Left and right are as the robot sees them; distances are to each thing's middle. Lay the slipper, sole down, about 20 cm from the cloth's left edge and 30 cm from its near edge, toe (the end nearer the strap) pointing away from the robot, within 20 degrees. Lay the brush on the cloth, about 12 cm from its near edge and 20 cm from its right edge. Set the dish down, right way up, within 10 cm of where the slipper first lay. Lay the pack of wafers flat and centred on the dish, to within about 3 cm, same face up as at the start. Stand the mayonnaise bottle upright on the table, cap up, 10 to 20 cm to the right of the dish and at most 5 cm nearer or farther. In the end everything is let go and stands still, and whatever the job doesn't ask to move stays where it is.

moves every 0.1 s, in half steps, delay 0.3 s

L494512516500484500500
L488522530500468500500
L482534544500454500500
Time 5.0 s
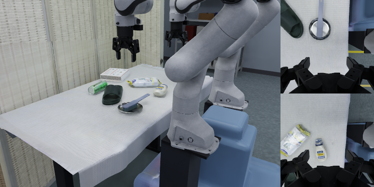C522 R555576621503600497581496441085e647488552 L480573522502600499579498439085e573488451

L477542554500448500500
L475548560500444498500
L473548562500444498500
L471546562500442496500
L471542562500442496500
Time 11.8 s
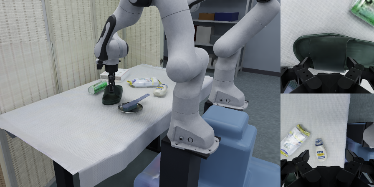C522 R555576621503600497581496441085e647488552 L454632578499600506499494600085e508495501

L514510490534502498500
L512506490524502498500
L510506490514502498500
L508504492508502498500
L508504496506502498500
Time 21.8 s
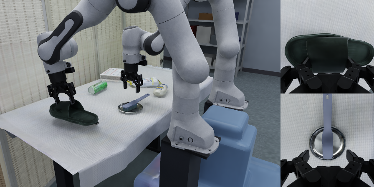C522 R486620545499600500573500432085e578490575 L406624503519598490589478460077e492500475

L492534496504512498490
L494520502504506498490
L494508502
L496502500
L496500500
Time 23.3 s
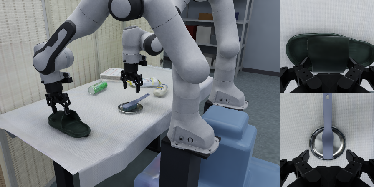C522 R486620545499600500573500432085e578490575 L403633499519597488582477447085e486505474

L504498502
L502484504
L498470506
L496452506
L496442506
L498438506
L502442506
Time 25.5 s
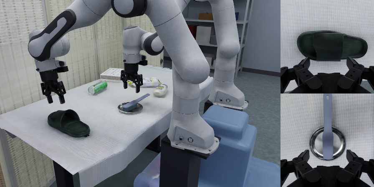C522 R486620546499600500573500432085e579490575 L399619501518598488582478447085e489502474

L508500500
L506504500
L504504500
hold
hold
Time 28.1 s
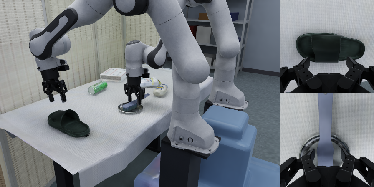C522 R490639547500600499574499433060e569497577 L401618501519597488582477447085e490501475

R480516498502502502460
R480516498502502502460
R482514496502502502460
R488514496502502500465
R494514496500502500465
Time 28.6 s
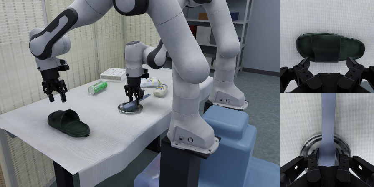C522 R489639548500600499574500433037e569497577 L401618501519597488582477447085e490501475

R498514498500500498465
R502514500
R502514500
R504514500
R504514500
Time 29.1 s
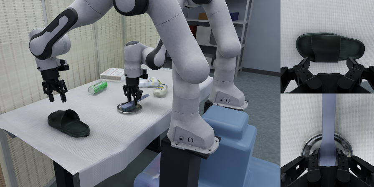C522 R486639547498600500573501432035e568497576 L401618501519597488582477447085e490501475

R504514500
R504514500
R504514500
R504514500
R504500500
R504484500
R504450500
R504414500
R508416500
R516428502
R522450506
R526470506498498494490
R528480506498498494490
R528482506498498494490
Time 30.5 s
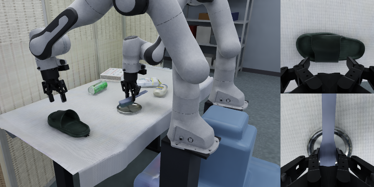C522 R484631546497600501573503432035e571495576 L401618501519597488582477447085e490501475

R526482506
R520482506
R512486504
R506492502
hold
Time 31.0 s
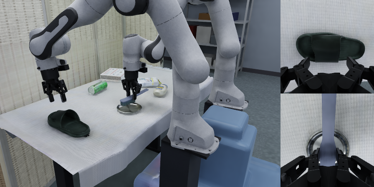C522 R486629547499600500573500432035e573494576 L401618501519597488582477447085e490501475

R498504498
R496506498
R496506498
R494504498
R494504498
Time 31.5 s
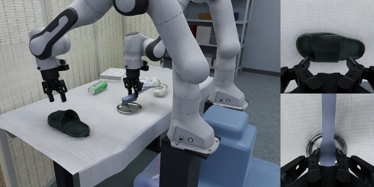C522 R488628547499600500574501432035e575492575 L401618501519597488582477447085e490501475

R494504498
R494504498
R494504498
R494504498
R494504498
R494502498
R494502498
R494500500
R496500500
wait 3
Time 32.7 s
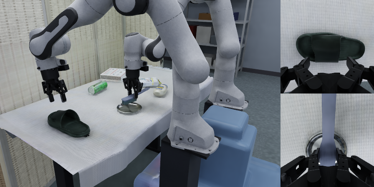C522 R487628547499600500574500432035e575493576 L401618501519597488582477447085e491501475

R518492522500504500490 L518490508500490498460
R538484544 L536480514500480496460
R557476565500508500490 L554470523500472494460
R557474561502506500490 L552470519500478494460
R567470565502506502490 L562470519498476496461
R573468565502506504490 L572474521498474496471
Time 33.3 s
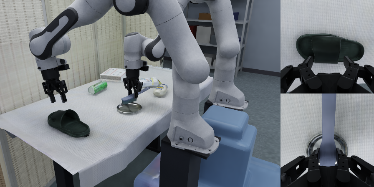C522 R489628550500600499572499430035e576492576 L402617503521597490585477453063e492500475

R583468571502506504490 L582476523498470494480
R571472559504504504490 L572482517498476494490
R573474563504504504490 L574486517500474494500
R577478565504506504490 L578492519500472496500
R583482573502506502490 L586494523500468494500
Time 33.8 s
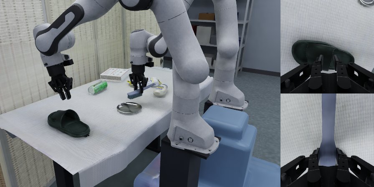C522 R496625561501600498568498427035e584488576 L410613507525597493590474465024e496497476

R571486561504504502490 L572496517498476496500
R571488565504504504490 L572496519498476498500
R573488565504506504490 L574498521500474498500
R581490573502508504490 L580498525500470498500
R569490561504506502490 L566500519500476500500
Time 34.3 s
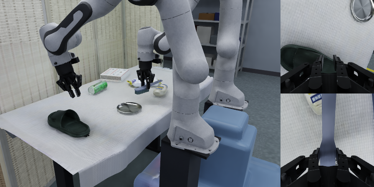C522 R507623572501600499565499424035e594484575 L421612511530595498594470481024e502492477

R571490565504506504490 L568500519500474500500
R573490565504506504490 L572500521500472500500
R581492571502506504490 L578502523500468500500
R569492559 L566502517498474500500
R571492561504504502490 L568502517498474500500
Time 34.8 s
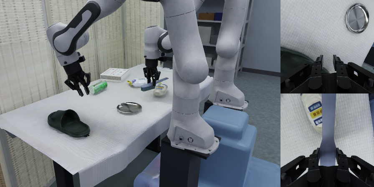C522 R516623583501600499560499420035e601482573 L431611515533594504594467496024e508489478

R573492563504506502490 L572502519498472500500
R579494569504506504490 L578504523498468500500
R567494557502506504490 L566504517498476502500
R571494559502506504490 L566508515498474502500
R573494559502506502490 L566512515498472500500
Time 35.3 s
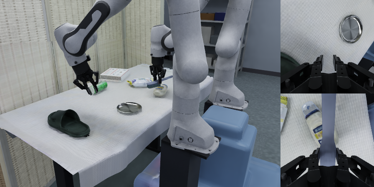C522 R526622595501600499557499418035e607481572 L442611520535593509592464512024e514486478

R579494567504506502490 L570516517498468500500
R565494553504504502490 L558516511498474500500
R567494555504504502490 L556524511498474500500
R571494557504504502490 L556530511498472500500
R579496567504506502490 L558538513498468500500
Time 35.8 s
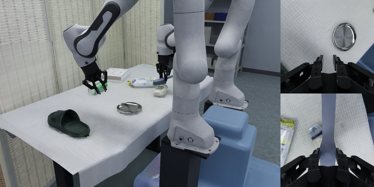C522 R537622607500600499552499415035e612480571 L451612524536592515588461526024e520484479

R567496555504504502490 L550534507498474500500
R569496557504504502490 L548542505496474500500
R571496559504504502490 L544550504496472500500
R579496565506504500490 L546560506496468498500
R567498553 L538552504498474498500
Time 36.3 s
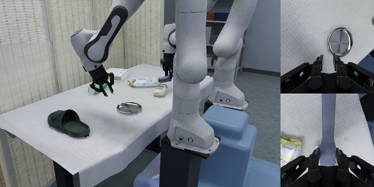C522 R546622617500600498547498412035e616480571 L458617527535591521582459539024e523483480

R567498553506502500490 L538558504498474498500
R569498553504502500490 L536564506498472498500
R575498561504504500490 L540574508498468498500
R565498549 L534564506498476498500
R565502551504504500490 L526546502496484498500
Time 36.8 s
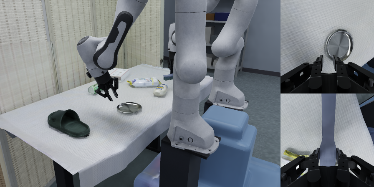C522 R555622628499600498544499410035e618480572 L463624528534591526575458551024e522484480

R565506553 L516528500496492500500
R571510561504504500490 L510516498498494502500
R558510547 L508512500
R557520551502504498490 L510512498
R555528555502502498490 L510512498
